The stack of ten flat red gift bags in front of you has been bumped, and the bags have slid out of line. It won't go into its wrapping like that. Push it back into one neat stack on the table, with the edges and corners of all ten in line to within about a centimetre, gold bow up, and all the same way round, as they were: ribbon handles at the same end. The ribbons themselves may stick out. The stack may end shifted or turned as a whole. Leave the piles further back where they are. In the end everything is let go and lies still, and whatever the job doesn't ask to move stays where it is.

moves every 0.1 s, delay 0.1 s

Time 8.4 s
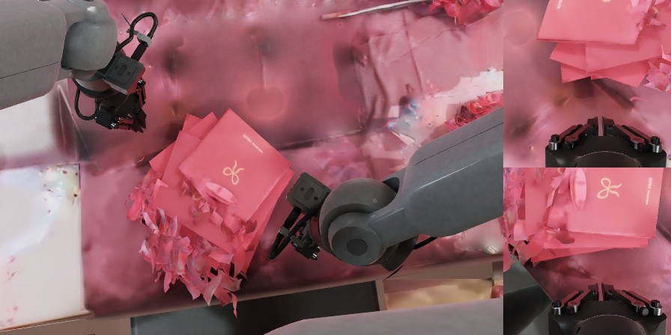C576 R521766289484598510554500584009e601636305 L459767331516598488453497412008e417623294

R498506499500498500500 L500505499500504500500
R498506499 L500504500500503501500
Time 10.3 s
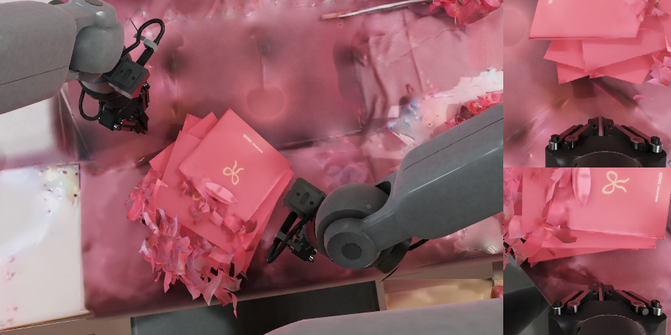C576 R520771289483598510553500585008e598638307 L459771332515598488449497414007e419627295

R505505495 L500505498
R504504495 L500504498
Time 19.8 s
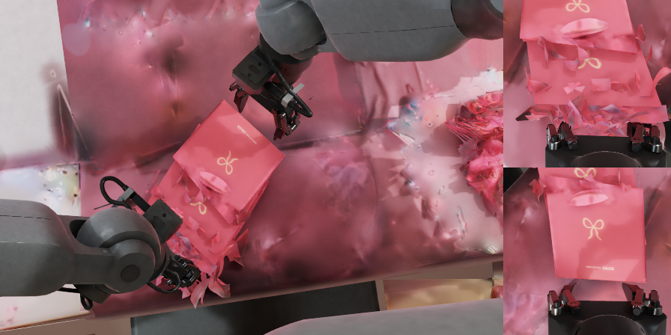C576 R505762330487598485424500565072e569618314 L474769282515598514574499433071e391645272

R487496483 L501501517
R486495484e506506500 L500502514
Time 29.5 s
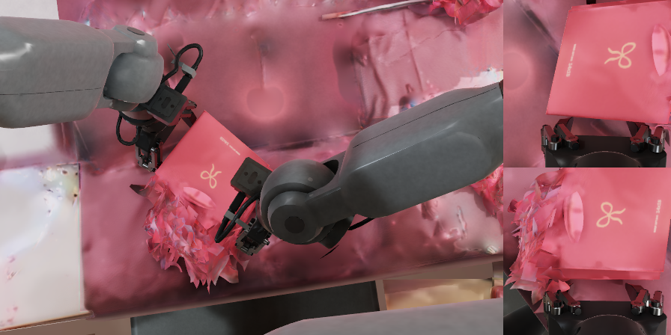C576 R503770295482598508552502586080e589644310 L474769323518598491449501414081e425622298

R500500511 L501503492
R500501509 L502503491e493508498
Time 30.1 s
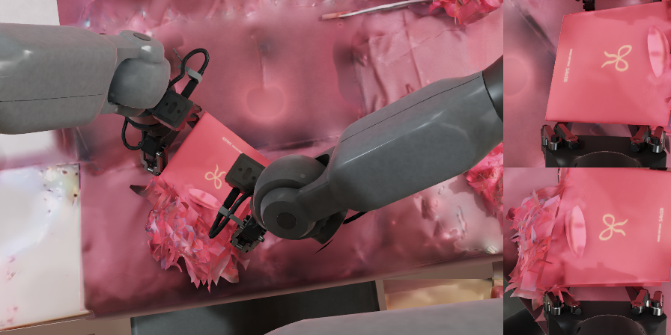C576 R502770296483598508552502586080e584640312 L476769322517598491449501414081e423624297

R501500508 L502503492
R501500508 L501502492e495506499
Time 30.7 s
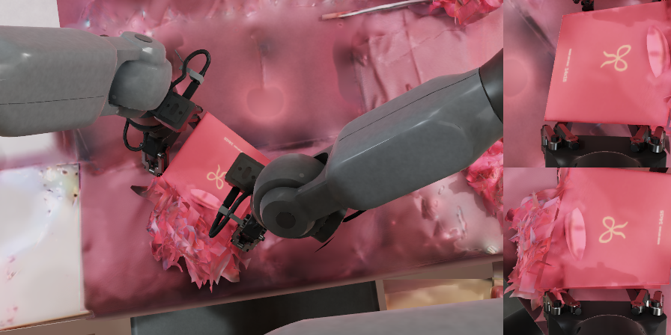C576 R502770296483598508551502586080e583639312 L476770322517598491449501414081e421625296

R500499505 L500502493
R500499505 L500502494
R500499505 L500502494
R504498502502499500500 L496500497499499501500
R509497499 L492499501499498500500
R514497500500494500500 L487498501499494500500
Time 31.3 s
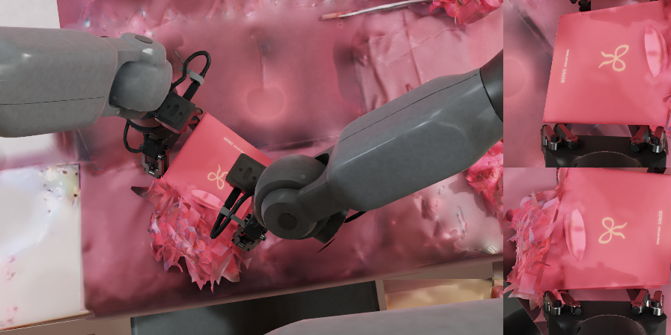C576 R503770297483598510550501586080e583638312 L476770321518598490449500414081e421625296

R517499501499490500500 L482498501500489501500
R521499509500486499500e504472500 L479498496501484501500
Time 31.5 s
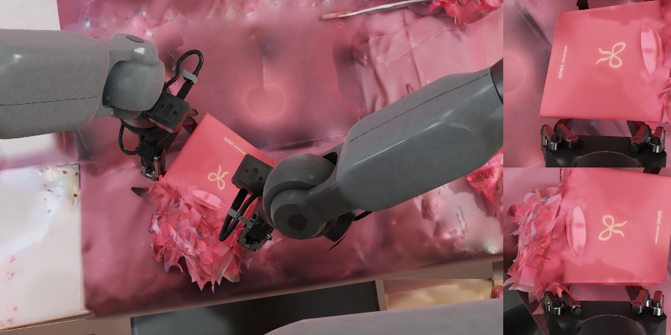C576 R505769297481598509545501589080e585636312 L474769320518598490454499411081e419625295

R523499511500482499500e499466500 L478498492501481501500e468502483
R522498519501481498500 L480498487500481501500
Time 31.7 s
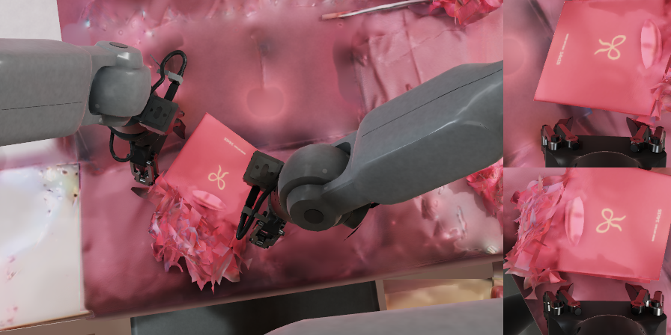C576 R508769298480598506534502594080e586631312 L470769318519598493466499406081e414625292

R521498520501481498500 L485498484500481500500
R516499522500481499500 L488498481501481500500
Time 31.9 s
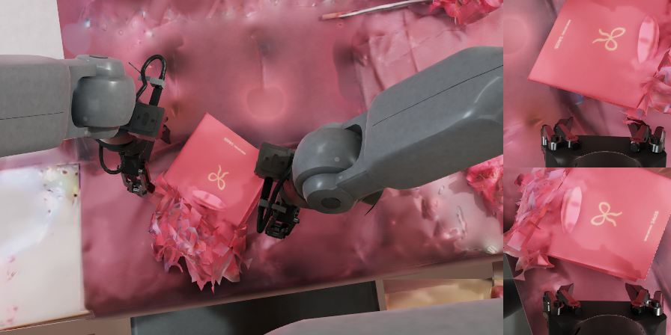C576 R511769302479598503520501598080e586625311 L466769315519598495479499402081e407626289

R515500522500482499500e483473501 L489499480501480500500
R510500525501482499500e478476502 L494499477500481500500
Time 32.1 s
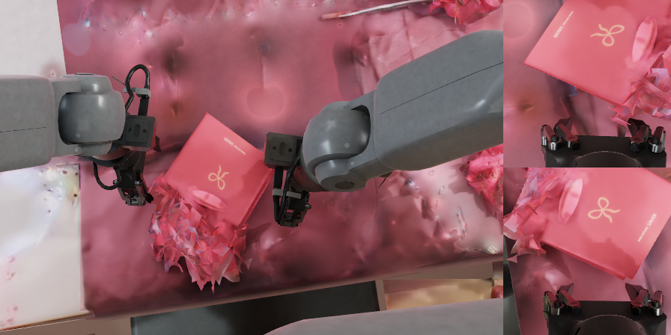C576 R513768306479598500506502600080e585621311 L464769312520598499494500400081e402627285

R509500525501480498500 L496499477500481500500
R504501526501481498500 L501499477500481500500
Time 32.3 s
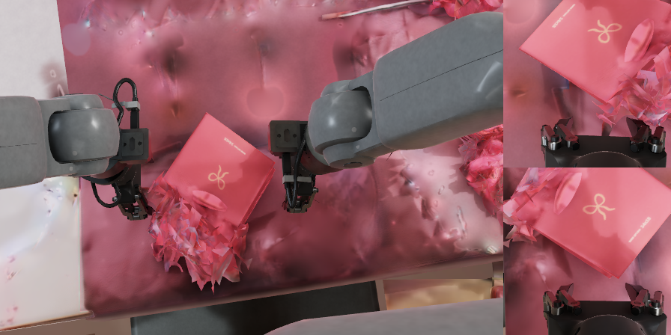C576 R515768310479598497491501600080e580616312 L463769307520598502509500400081e397629281

R502502525501482498500 L502500477500481500500e491503492
R496502523501481499500e488502503 L507500478500481500500e497502497
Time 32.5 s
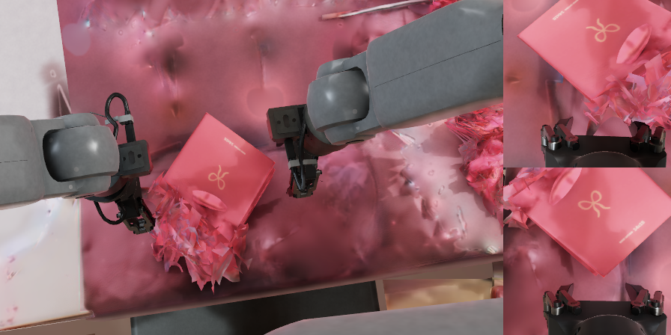C576 R515768315480598494477501597080e577614312 L464769302520598505523500403081e394631277

R494502523501481499500e490507503 L506500480500482501500
R489503519500482500500 L511501481500482500500
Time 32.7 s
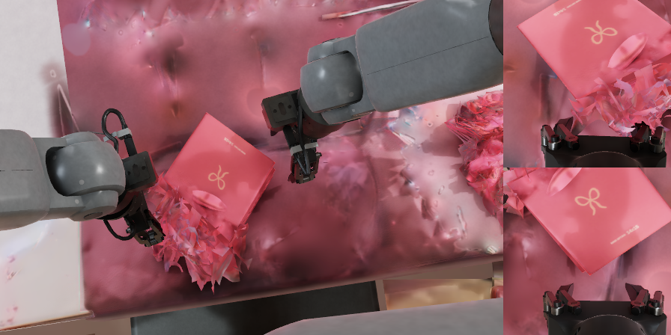C576 R514768320482598493463500593081e574614313 L466769298519598508537500407081e393632277

R487504518500481500500 L513501482500481500500e501512501
R484505515500481499500 L517501485500481500500e509509508
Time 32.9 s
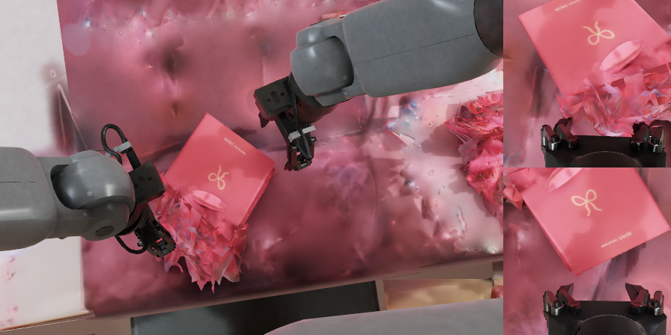C576 R511768324482598490451500587081e571616313 L468769294518598510550500414081e392636275

R483505514500481498500e487518504 L517501488500482501500
R482505509500483499500e493521503 L518502491500484500500
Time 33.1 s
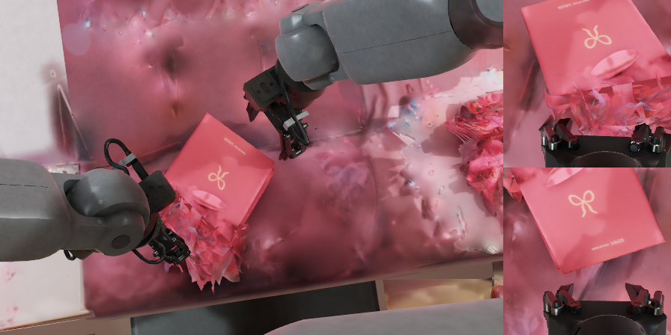C576 R508769327485598488438500579081e566617314 L472769291516598513562500422081e394638277

R480505505499487501500 L518501495500487500500e517505515
R490504501499492500500 L510501499500493500500e519492518
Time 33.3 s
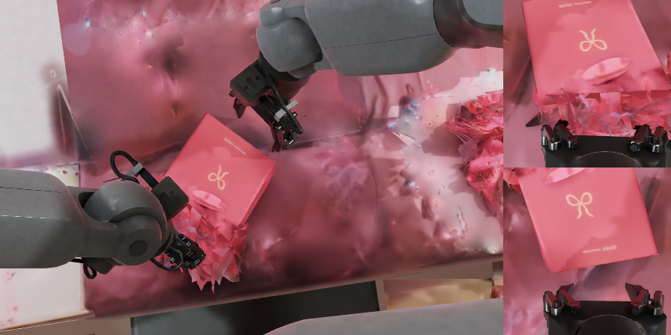C576 R504769329486598486430500571081e565621314 L476769289515598514571499430081e396641279

R493504495e506512501 L503500508
R496505489e513514501 L500501512
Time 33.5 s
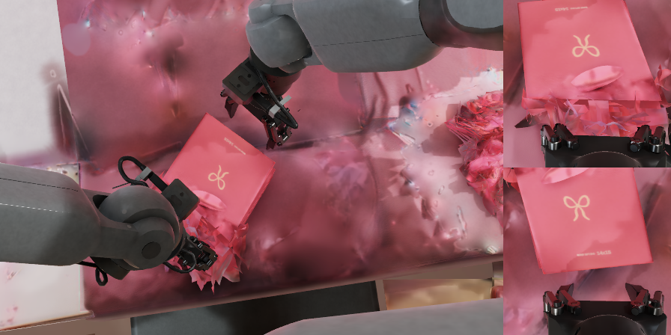C576 R502770330487598486426500567081e563623315 L479769289515598514574499432081e400640282

R496504487 L500500512e514487512
R499503490 L500500511e516485513
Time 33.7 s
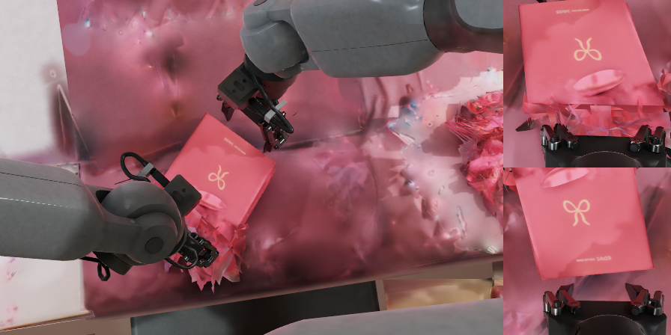C576 R500770328487598486426500567081e565625315 L480770290515598514574499433081e401639284

R499502493 L498500511
R499502493e512511500 L499501510
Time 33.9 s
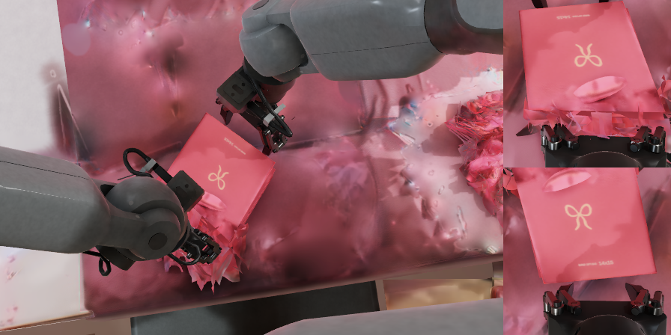C576 R500770327487598485426500567081e566625315 L480770291515598514574499432081e404636286

R500502494e515513499 L499501507
R499502492 L499500507e509491507
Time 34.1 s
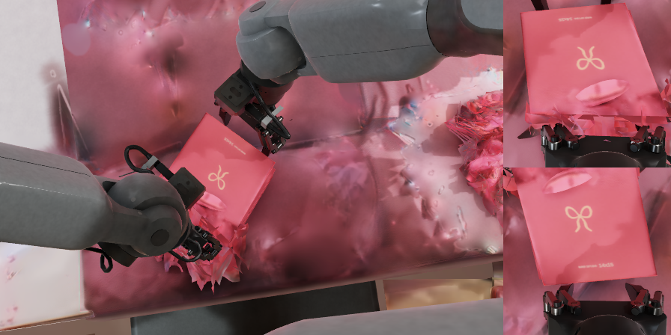C576 R500770327488598486426500567081e567627315 L481770292514598514574499432081e405636287

R500501493 L500500508e511490508
R499501493 L499500510
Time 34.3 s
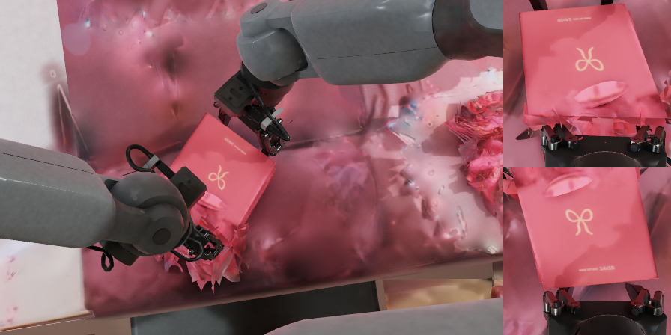C576 R499770326487598485426500567081e568628315 L481770292515598514574499432081e407635288

R500501495e509509499 L498500509
R500501495e511510499 L498500507
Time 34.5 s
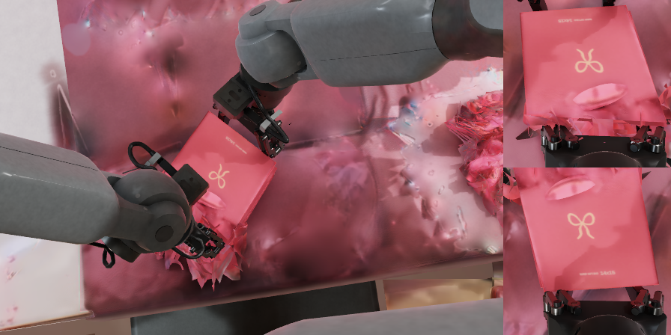C576 R499770326487598486426500567081e569629315 L482770293514598514574499432081e408634289

R500501494 L498499507
R501501495 L498499506e503496502
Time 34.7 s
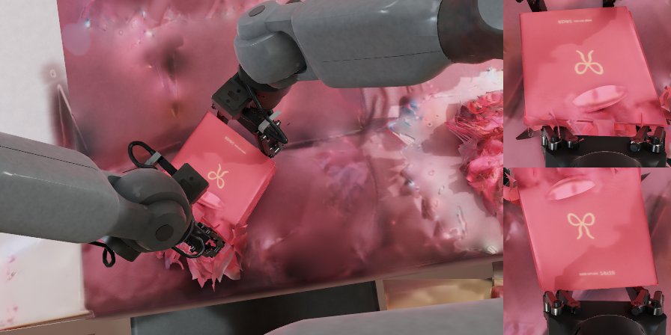C576 R499770325487598486426500567081e571630315 L482770293514598514574499432081e408634289

R502502496 L498499506
R502502496 L498499506
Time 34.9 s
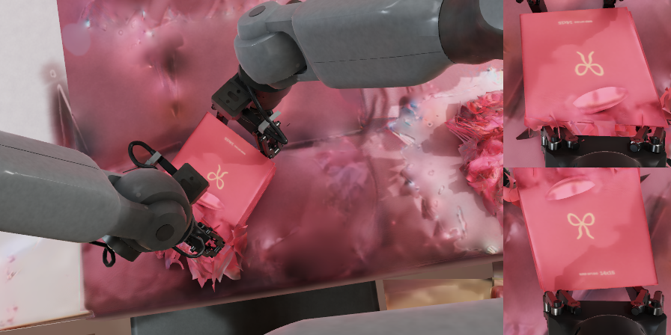C576 R499770325487598486426500567081e571630315 L482770293514598514574499432081e409634290

R502502496 L498500506
R501501496 L499499505
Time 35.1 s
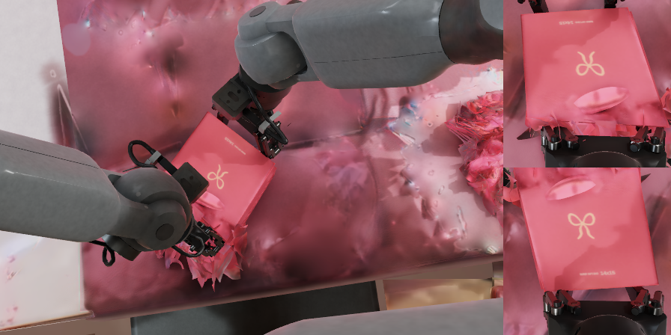C576 R499770325487598486426500567081e571631315 L481770294514598514574499432081e409633290

R500501497 L499499504
R500501497 L499500503
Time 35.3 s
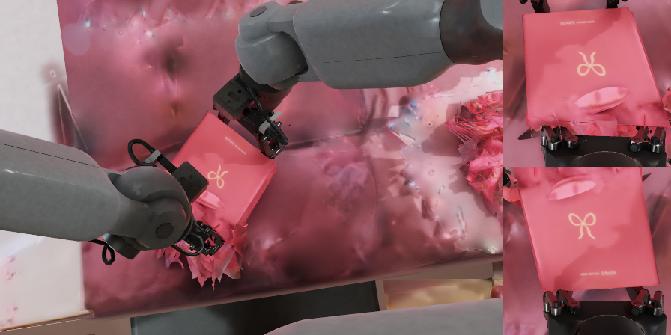C576 R499770325487598486426500568081e571631315 L481770294514598514573499432081e409633290

R500501497
R500500497
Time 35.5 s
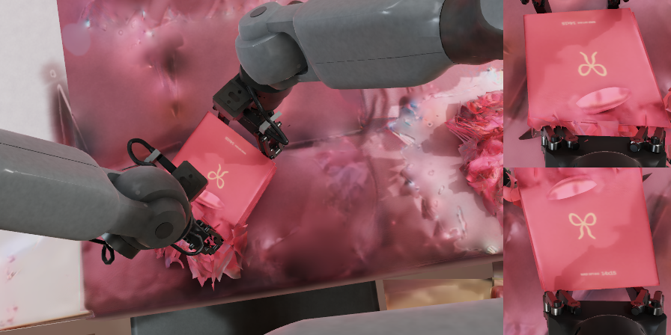C576 R499770325487598485426500568081e571631315 L481770294514598514574500432081e409633290

R500500498
R500500498
R506498505499500501500 L495497495
R513495512498500502500 L490494490
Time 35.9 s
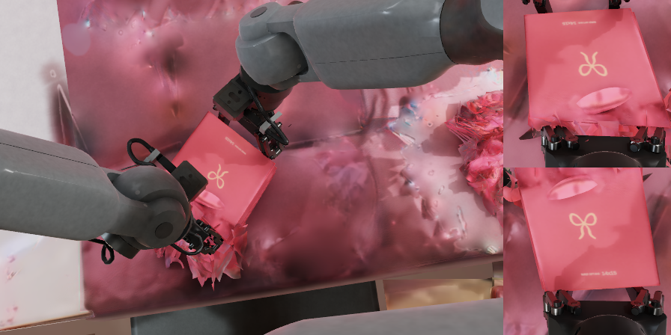C576 R499770325487598485426501567081e572631314 L481770295514598515574500432081e409633290

R518489520497501503500 L488488485
R519484527498502503500 L487484479
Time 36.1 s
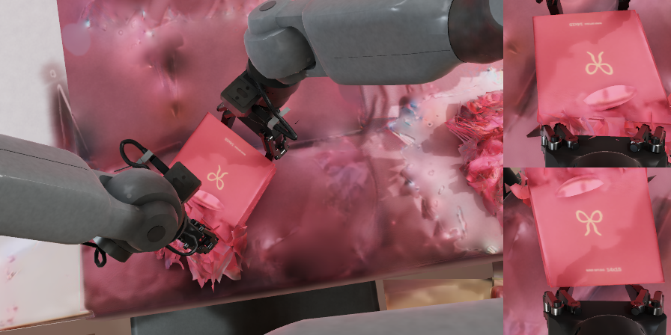C576 R501769324485597480425502566081e574630314 L478768294514598517574501433081e406631288

R518479529498502504500 L488479480497500501500
R515475526497502505500e524497495 L489475480497500501500
